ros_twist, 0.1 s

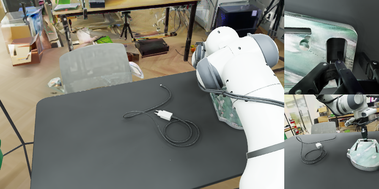R 699 -254 17, -1 -18 -98, 100 0 -1, 35. Camera -161 362 822, 74 -15 -66, -20 -98 0

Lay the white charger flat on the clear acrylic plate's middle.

twist: {linear: {x: -0.004, y: 0.003, z: 0.041}, angular: {x: 0.00, y: 0.00, z: 0.00}}
gripper: {position: 0.036}
